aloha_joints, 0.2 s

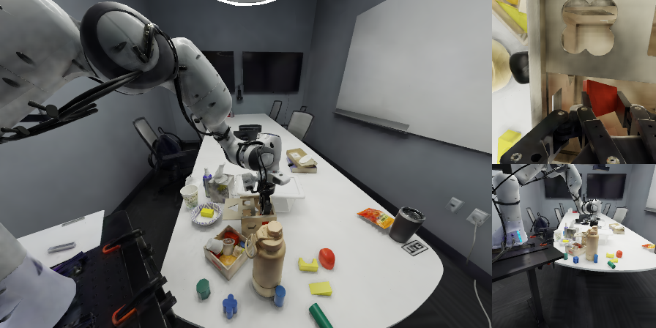R joints -1 53 -8 -92 -2 134 34, 614 -105 93, -21 -11 -97, 62 75 -22, 31. Camera 221 -412 597, 62 64 -45, 72 -70 -1
[-0.011, 0.917, -0.135, -1.611, -0.029, 2.335, 0.599, 0.36]

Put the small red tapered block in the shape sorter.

[-0.009, 0.912, -0.136, -1.613, -0.031, 2.326, 0.600, 0.06]
